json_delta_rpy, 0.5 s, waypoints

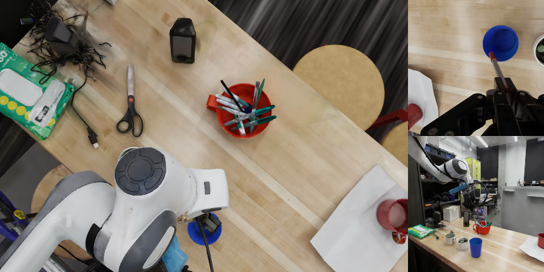R 451 -75 262, -4 -32 -95, -1 95 -32, 7. Camera 498 -44 1159, 9 7 -99, 63 -78 0

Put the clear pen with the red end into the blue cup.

{"arm": {"position": {"x": -14.2, "y": -4.1, "z": -14.3}, "rotation": {"roll": 1.7, "pitch": -2.4, "yaw": -0.2}, "grip": 0.00}}
